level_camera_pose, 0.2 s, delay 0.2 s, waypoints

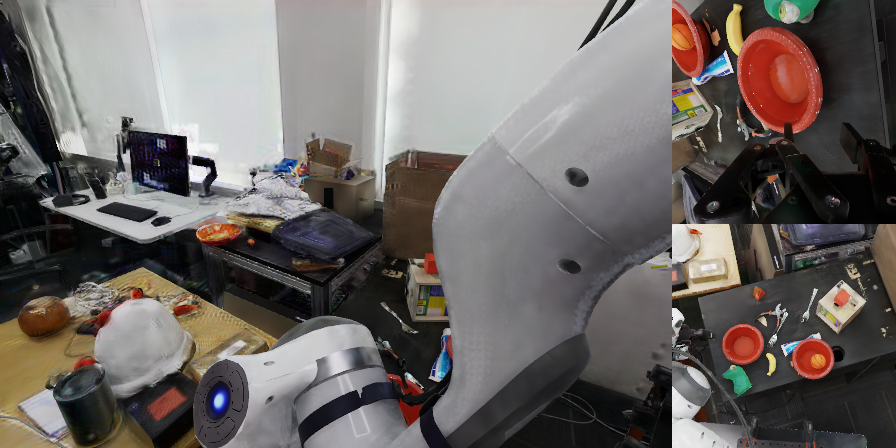R 19 519 381, 37 78 51, -60 62 -51, 49. Camera 653, 0 38 92, 100 0 0
R505630345537578551440562449049

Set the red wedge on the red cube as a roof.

R505632365515591539403520491068
